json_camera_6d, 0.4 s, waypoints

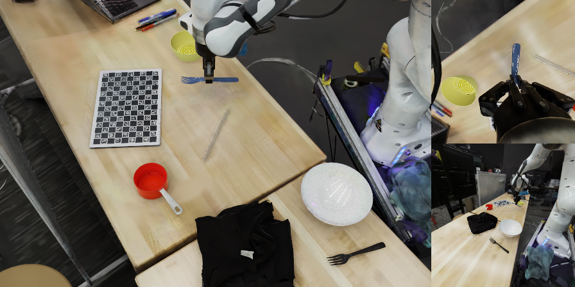R -20 -198 1307, 0 55 83, 2 83 -55, 15. Camera 1030, 0 -57 -82
{"arm": {"position": [-0.020, -0.198, 1.307], "rotation": [1.000, -0.016, 0.009, 0.019, 0.833, -0.553], "gripper": 0.015}}

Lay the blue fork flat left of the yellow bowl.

{"arm": {"position": [-0.057, -0.221, 1.367], "rotation": [0.951, -0.256, 0.172, 0.308, 0.783, -0.541], "gripper": 0.000}}
